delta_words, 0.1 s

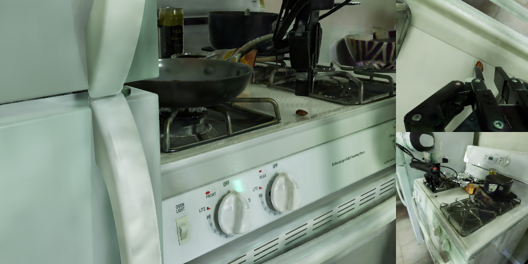R 164 146 695, 1 100 -3, -40 -2 -92, 22. Camera 194, 0 30 95, 100 0 0

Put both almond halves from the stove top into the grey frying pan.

R left 3 up 1 away 5 tipaway 1 ccw 1 open 1
